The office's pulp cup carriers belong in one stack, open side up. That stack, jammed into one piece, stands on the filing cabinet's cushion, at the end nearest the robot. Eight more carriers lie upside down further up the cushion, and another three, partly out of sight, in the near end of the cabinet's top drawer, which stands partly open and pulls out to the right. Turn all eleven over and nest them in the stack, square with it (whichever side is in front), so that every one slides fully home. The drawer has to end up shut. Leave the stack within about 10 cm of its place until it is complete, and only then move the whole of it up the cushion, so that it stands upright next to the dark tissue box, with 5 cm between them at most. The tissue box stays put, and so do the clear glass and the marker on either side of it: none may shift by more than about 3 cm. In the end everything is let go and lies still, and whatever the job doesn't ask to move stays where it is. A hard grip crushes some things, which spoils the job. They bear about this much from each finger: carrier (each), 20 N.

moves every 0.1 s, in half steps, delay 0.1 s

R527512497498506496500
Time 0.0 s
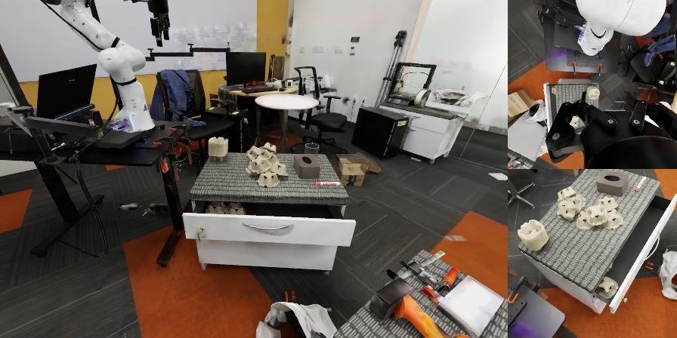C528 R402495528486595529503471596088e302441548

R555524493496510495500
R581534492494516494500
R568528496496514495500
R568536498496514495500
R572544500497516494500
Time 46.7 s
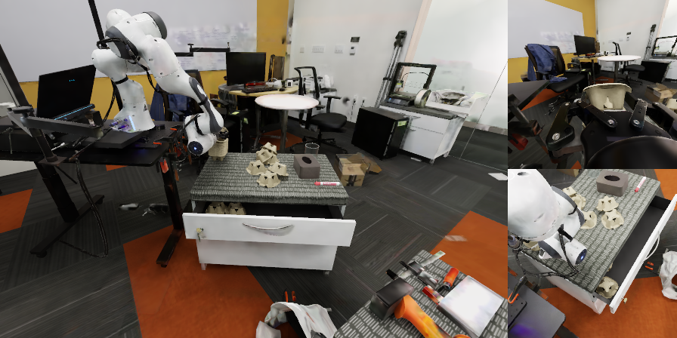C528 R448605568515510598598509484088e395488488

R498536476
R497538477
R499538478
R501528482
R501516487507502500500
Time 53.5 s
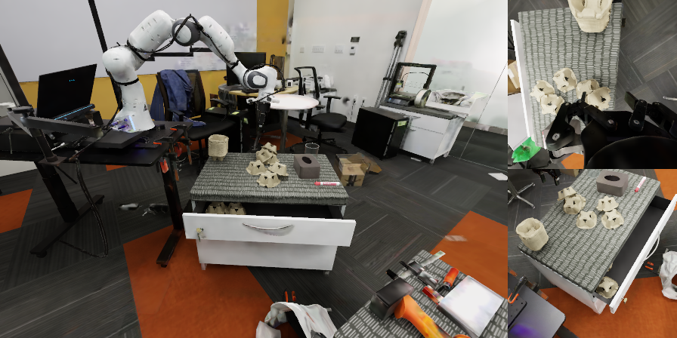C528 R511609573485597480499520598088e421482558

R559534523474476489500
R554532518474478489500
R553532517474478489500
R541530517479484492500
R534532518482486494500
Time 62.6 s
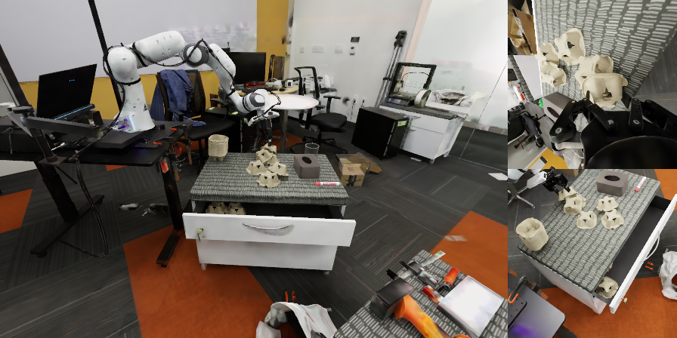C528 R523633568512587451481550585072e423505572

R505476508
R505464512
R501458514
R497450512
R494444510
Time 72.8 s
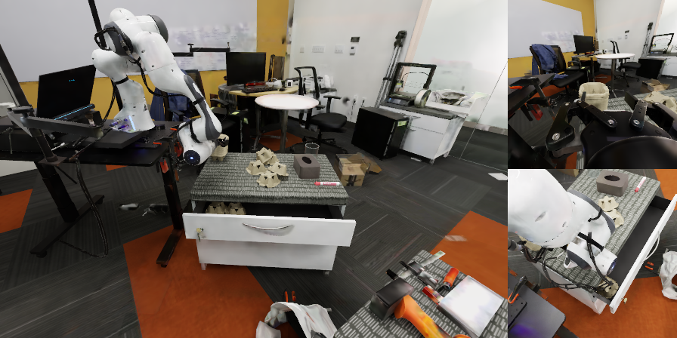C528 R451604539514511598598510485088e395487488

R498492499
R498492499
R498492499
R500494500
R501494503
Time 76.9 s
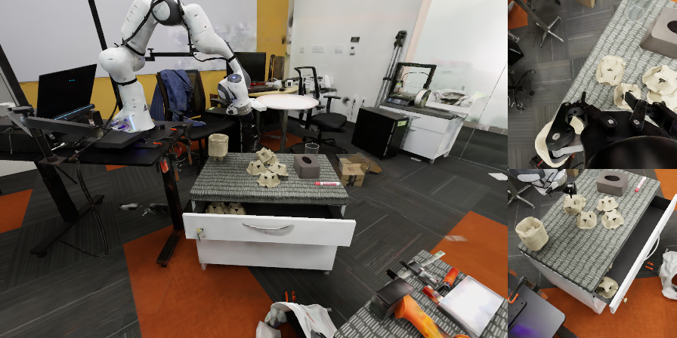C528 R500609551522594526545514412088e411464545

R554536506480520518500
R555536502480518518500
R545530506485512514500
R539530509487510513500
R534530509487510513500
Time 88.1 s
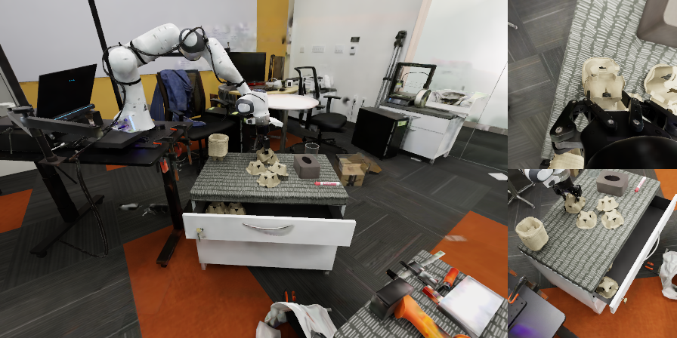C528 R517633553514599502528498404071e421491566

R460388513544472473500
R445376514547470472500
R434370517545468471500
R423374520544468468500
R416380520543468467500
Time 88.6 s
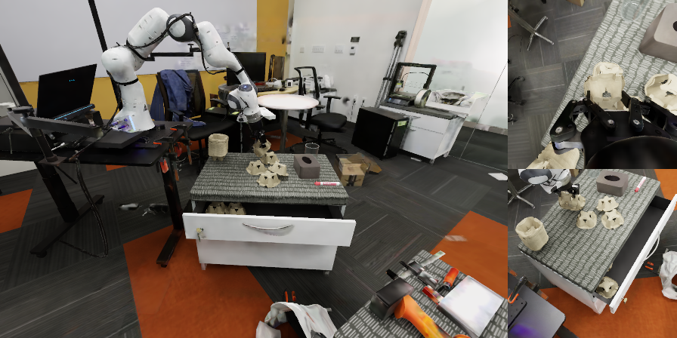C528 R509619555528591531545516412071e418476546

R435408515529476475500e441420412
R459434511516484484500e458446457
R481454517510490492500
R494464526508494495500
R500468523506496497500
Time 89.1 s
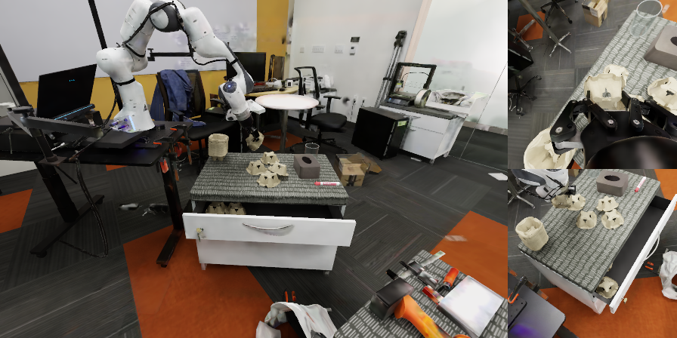C528 R501611555532585542555520419071e412466533

R503470515506498497500
R504472509505500496500
R502478504
R500488500
hold
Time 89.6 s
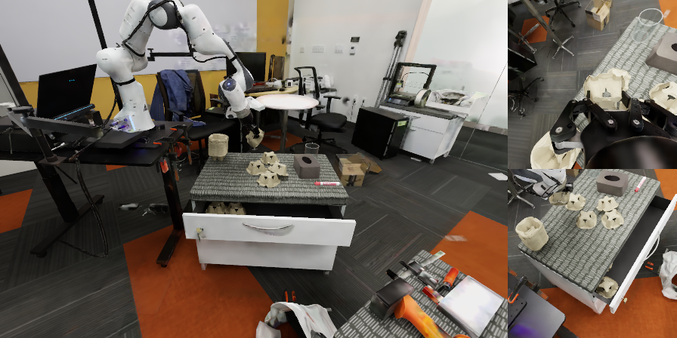C528 R501607557534583544556521419071e411464533

hold
R499506497
R501504498
R503504499
R504504500
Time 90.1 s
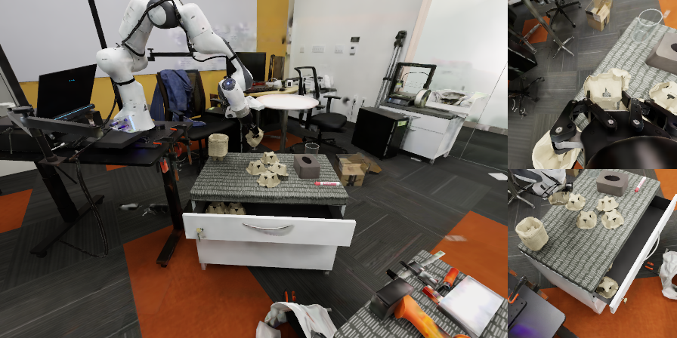C528 R501607557533583545555521419071e410464533

R503504502
R503504502
R503504502
R503504499
R503504499
R503504499
R504504498
R504502498
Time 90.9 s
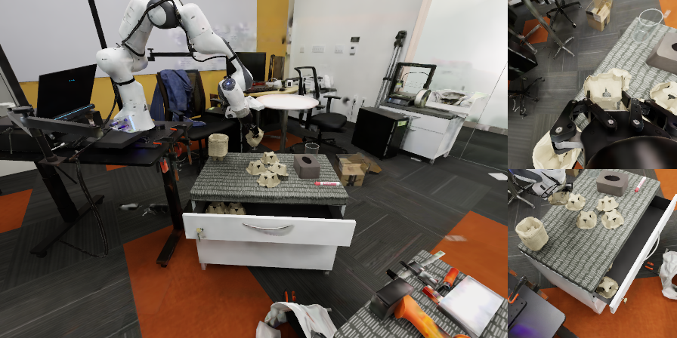C528 R501607557533583545555521420071e410464533

R505502499
R505500499
R505500499
R505500499
hold
hold
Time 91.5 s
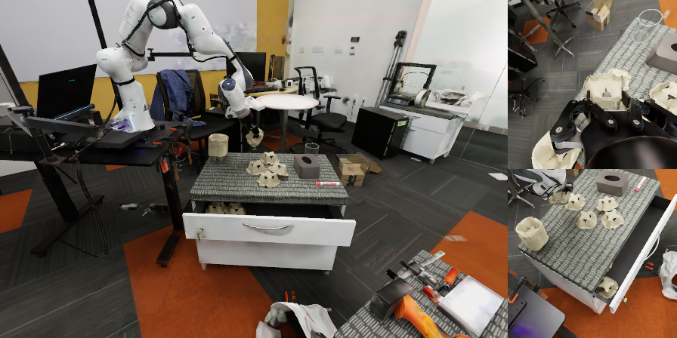C528 R501607557534583545555521419071e410464532

hold
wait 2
R475482504510490492500
R450464510522482483500
R423450513533476475500
R405440507537474473500
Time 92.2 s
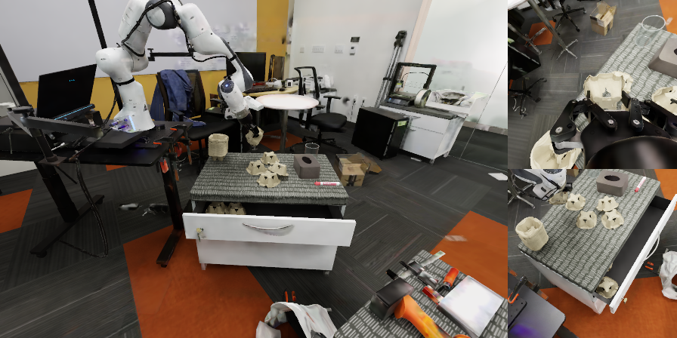C528 R498606559536577553562523425071e408463528

R420444502527480479500
R416442509527480479500
R408442522528476477500
R422452526522482483500
R412454523525480482500
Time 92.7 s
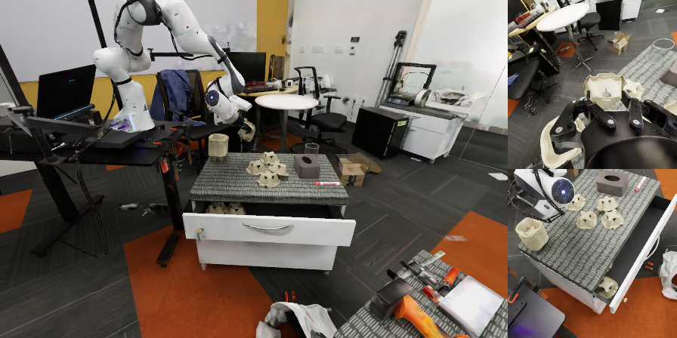C528 R486599559538559572575525439071e401461516

R405452523527478479500
R421460521521482484500
R411462517524480484500
R402462521526476480500
R414470519521478484500
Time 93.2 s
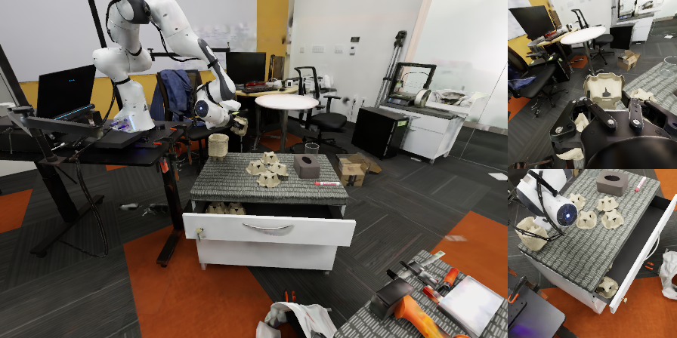C528 R475593563537541584585522452071e397460509

R405476519524478484500
R397480521528474480500
R413488518523478485500
R407498520526476483500e503534467
R401502523530474481500e511548462
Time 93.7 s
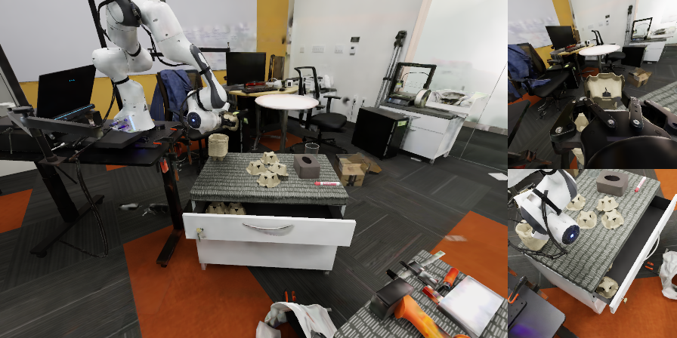C528 R462589565531523592592516465071e394464503

R418504521524478486500
R432516518528476484500
R444524513530472481500
R458538508525478485500
R471552502516486493500
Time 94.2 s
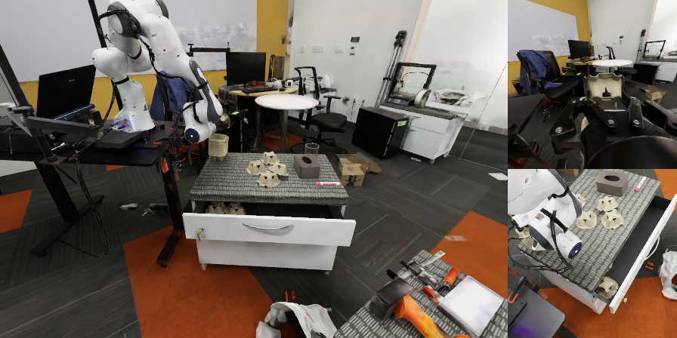C528 R451591569520505598598507480071e397473497

R479550499510490499500
R481538500506492501500
R482524499503492502500
R480514498503492502500
R479508497502492504500
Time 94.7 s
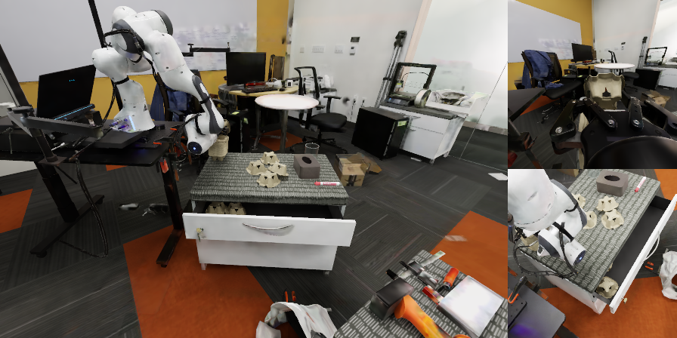C528 R452598569520501598598506480071e399484493

R478506498502490504500
R477502500502490504518
R477502500502492504518
R477500500501492505515
R475500499501492505507
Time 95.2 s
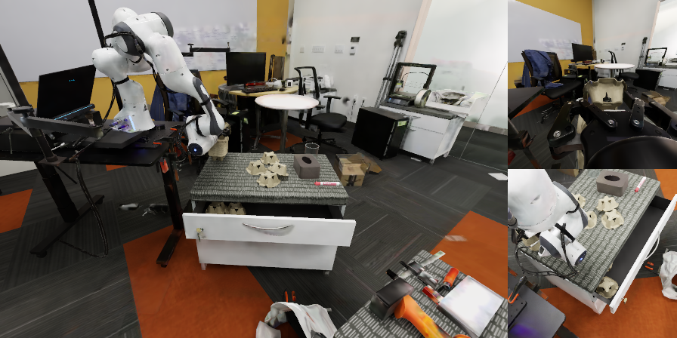C528 R451599569519501598598506481088e399485493

R479500499500492504500
R486500501500494504500
R494500503
R498500503
hold
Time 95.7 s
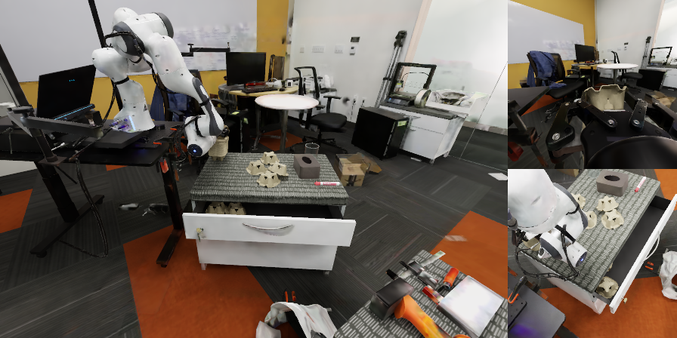C528 R449599569516500599598507484088e400485493

hold
hold
R499510490496500500500
R497522482493500500500
R496534475490500501500
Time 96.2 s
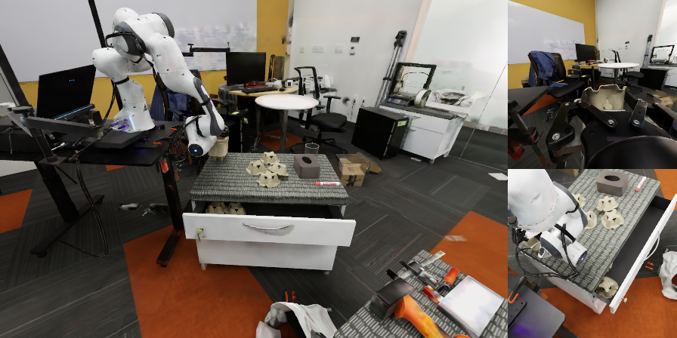C528 R448600568515501599599508485088e400485493

R497542473487500502500
R498548476487500502500
R500550477487500502500
R498544483490500501500
R501536487495500501500
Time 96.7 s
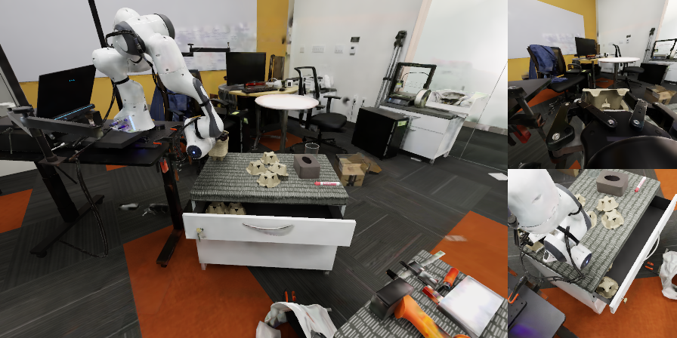C528 R447606562515508599599508485088e400486493

R500528484
R500524481
R498518468
R497514459
R496508444
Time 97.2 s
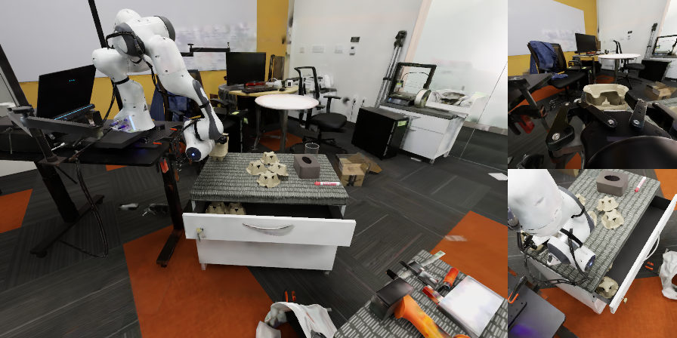C528 R446609558514511599599508486088e400487493

R497502433
R505492429
R513484431504504498500
R515482446504504498500
R526466448
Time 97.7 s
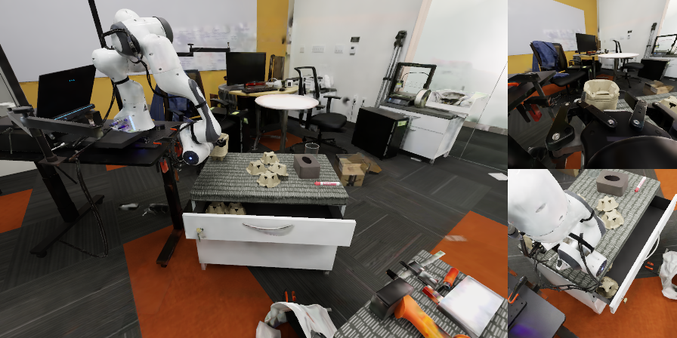C528 R447608546514511598599508485088e398487491

R536450447
R531456460
R519468472e495482501
R505484487
R499494497
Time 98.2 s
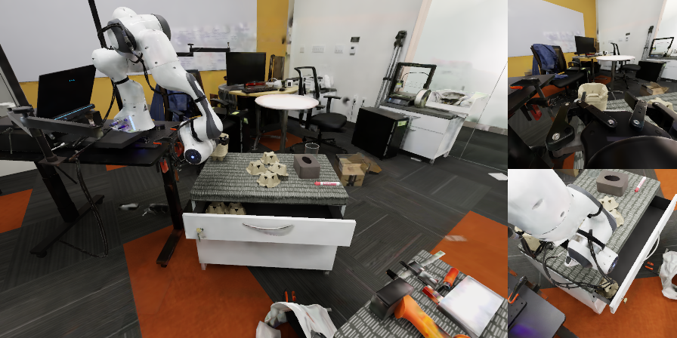C528 R452601539514510599599508485088e397485490

hold
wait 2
R518504501485498498500
R533506499468494495500
R549510499453492493500
R557506499443488490500
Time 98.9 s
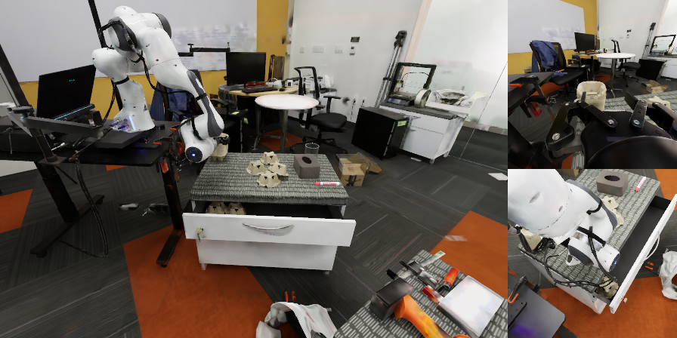C528 R455603538512519597599505487088e398482494

R555506502441486491500
R550506502440486492500
R545510499441488493500
R538514495441488493500
R536518491441486493500
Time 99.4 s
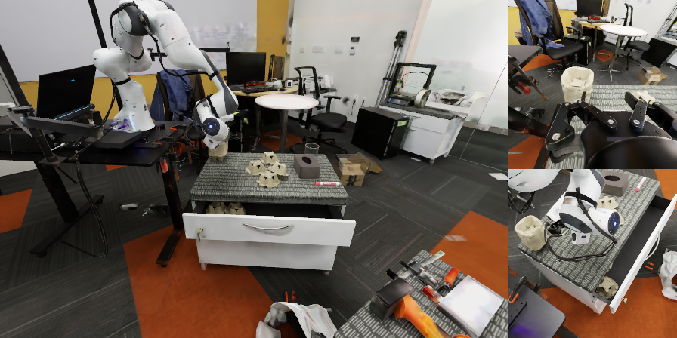C528 R468605539507551586600495495088e402471506

R535520488441486493500
R535520488441486493500
R538520487441488493500
R538520487441488493500
R538520487441488493500
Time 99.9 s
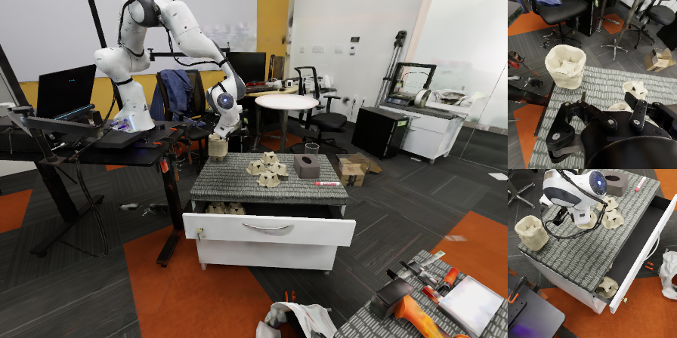C528 R477609538503578563599490507088e406464520

R539520486441488493500
R539522486442488492500
R539522486442486492500
R540522484442486492500
R541524485444488493500
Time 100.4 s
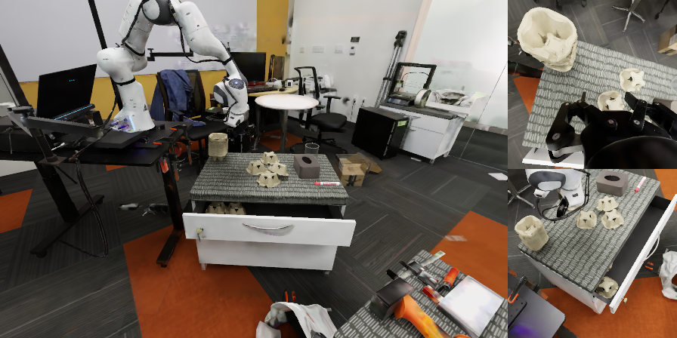C528 R486613537503595531598490520088e410463535

R544530484445488491500
R545536482443488490500
R548542482443486490500
R537538485460490493500
R540538487463490492500
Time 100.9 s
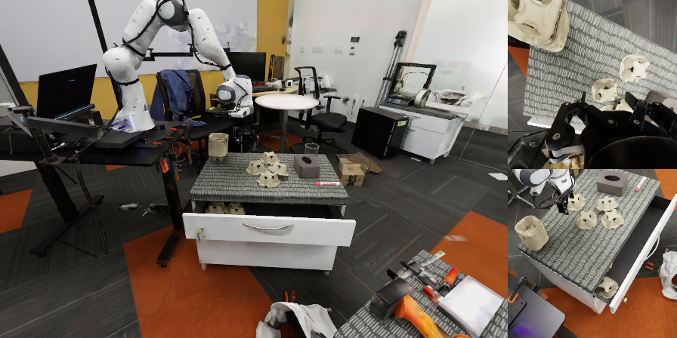C528 R493616536507600499595494530088e413466554

R540536479465492493500
R540536475465492493500
R533532483474492494500
R529532487477492496500
R524532486479492497500
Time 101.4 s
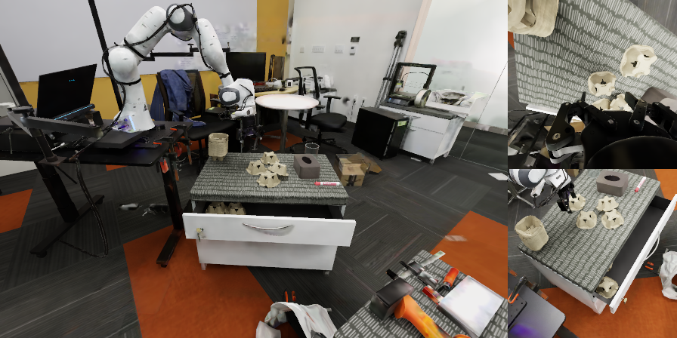C528 R498619535509598481594497534088e415473568

R524532484477492496500
R523532485478492494500
R522534487478492494500
R519532488480492495500
R516528489486494496500
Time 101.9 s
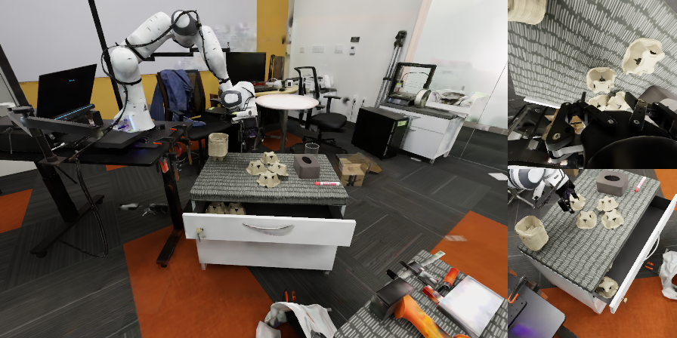C528 R500622533512595470593500537088e415478575

R512524491490496497500
R512520491494496499500
R510516492
R507516492
R506516494
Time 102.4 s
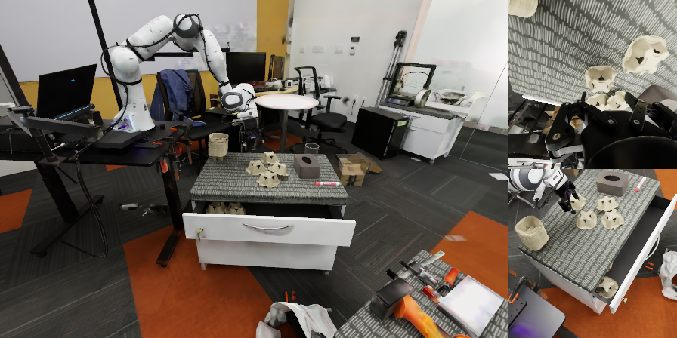C528 R501623533513594467593501538088e415482578

R505516496
R505512496
R504506498
R502502497
hold
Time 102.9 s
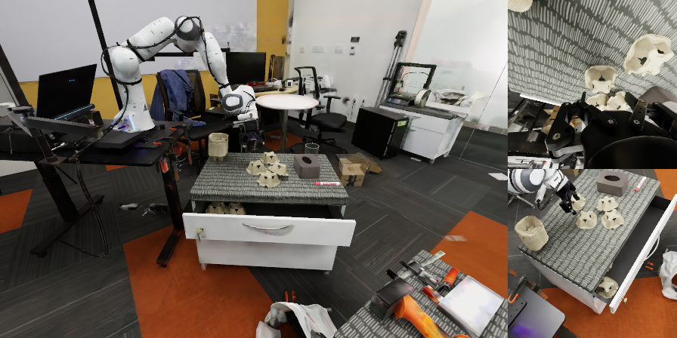C528 R501625532513593466592501539088e416484579

hold
hold
R498498503
R497498505
R497498505
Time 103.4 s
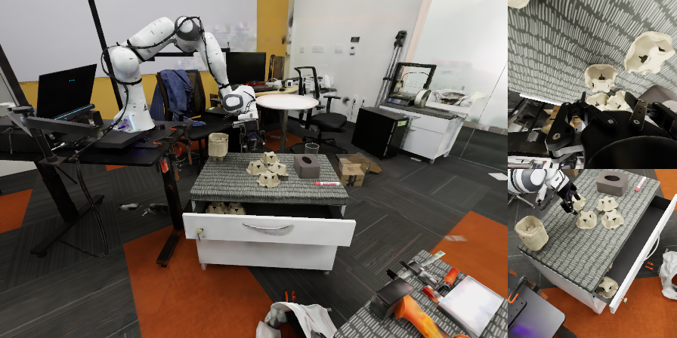C528 R502625531514593466592501539088e416484578

R497498505
R497498505
R497498505
R498498503
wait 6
R496500500
hold
hold
R496520500
R496540500498500499500
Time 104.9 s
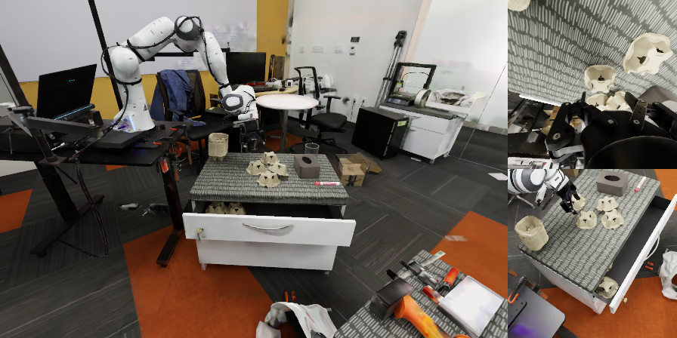C528 R502625532514593466592501539088e416484578

R498558496
R503570490495500497500
R509560489493500496500
R517560487493502496500
R524556486494502494500
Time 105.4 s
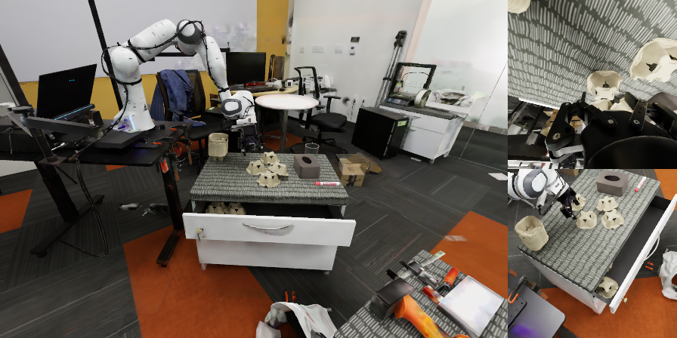C528 R499633532512593466592502540088e417488578

R527552486494502494500
R526544487496502495500
R524542486496502495500
R523538488497502494500
R522536490497502494500
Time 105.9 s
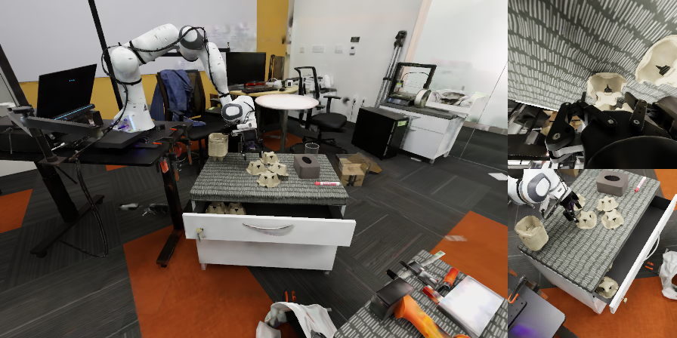C528 R500638530513593464592503540088e419494578

R521532492497502494500
R521532492497504494500
R521534492497504494500
R520530493497502494500
R520528493496502495500
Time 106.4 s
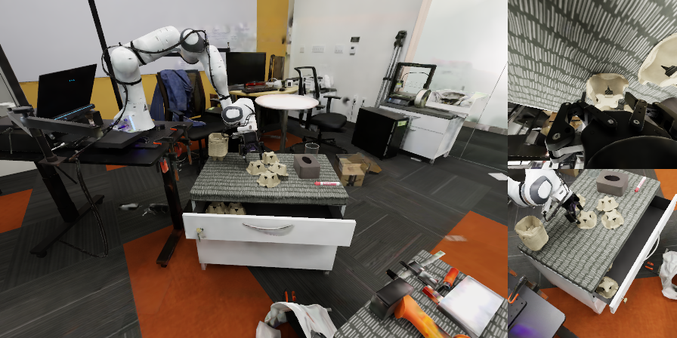C528 R500641529513592464592503540088e420497578

R518526492498502496500
R518522492499502495500
R517520494499504495500
R516518496499502495500
R515518497
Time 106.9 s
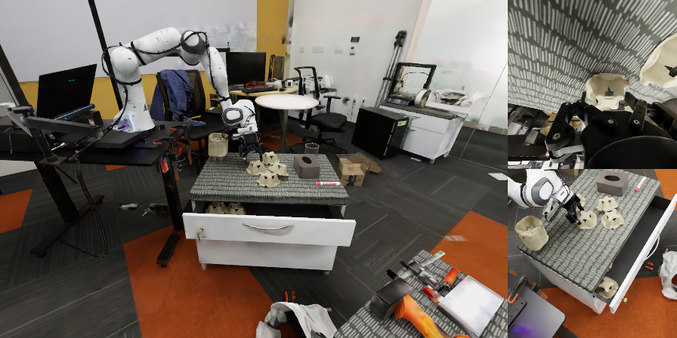C528 R501642528513592463592503540088e420499578

R515518497
R514516496
R509512496
R506506497
R505500496
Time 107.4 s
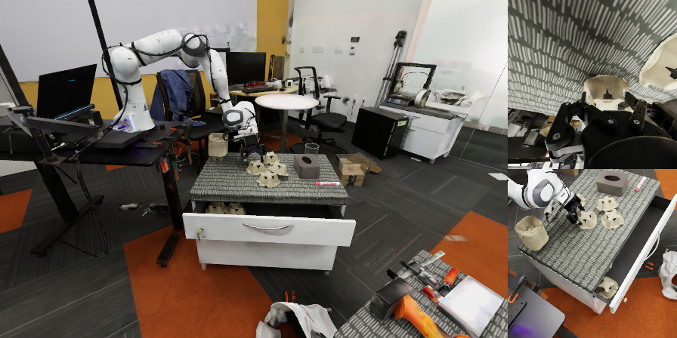C528 R502645529515592463592501539088e420501578

R502494497
R501492498
R498494499
R497496501
R496496502
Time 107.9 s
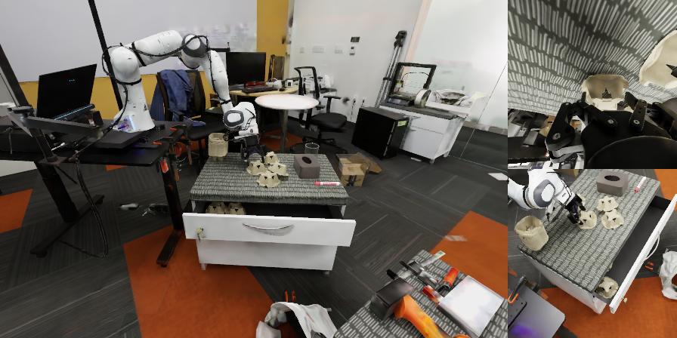C528 R503644528516591463592500539088e420502578

R496496502
R496496502
R496496502
R495496501
R495498501
R495498501
R494498499
R494498499
R494498499
R496498500
R496498502
R496498502
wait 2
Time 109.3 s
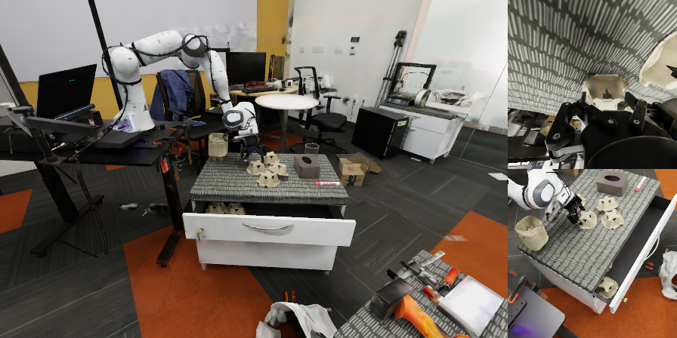C528 R503644528515591462592501539088e420502578

hold
hold
hold
hold
R500500500500500500483
R500500500500500500483
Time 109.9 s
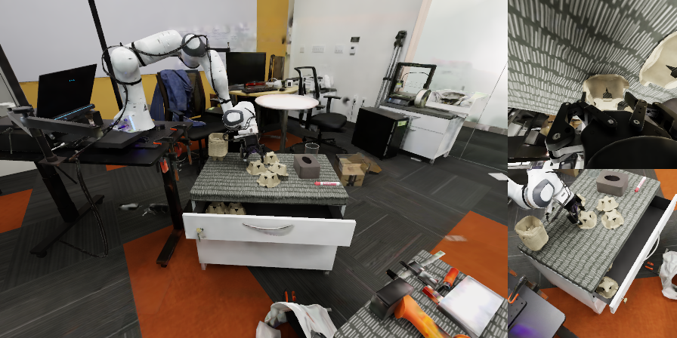C528 R502644528515591462592501539085e420501578

R504496500500500500486
R507492500500500500495
R505488499
R503482499
R499470497
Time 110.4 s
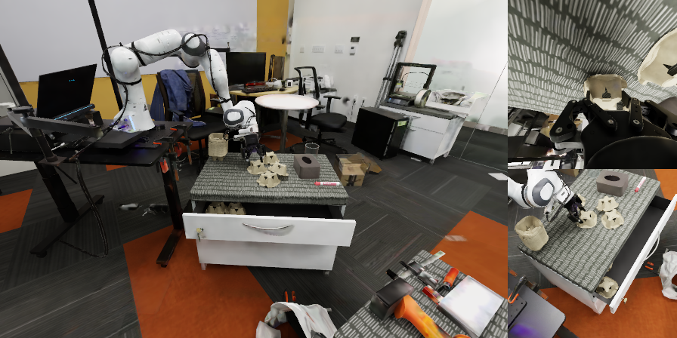C528 R503642528515592463592500538072e420500578

R496460500
R495450501516502505500
R492444505531506507500
R489430507546508509500
R488414509556508507500
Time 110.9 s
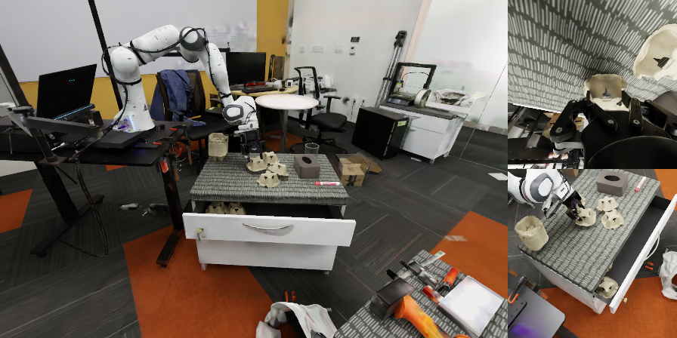C528 R502636529512595470594499535072e419491572

R483402513560508508500
R479394520561508506500
R469398528560508505500
R462404533557508506500
R454414535555508505500
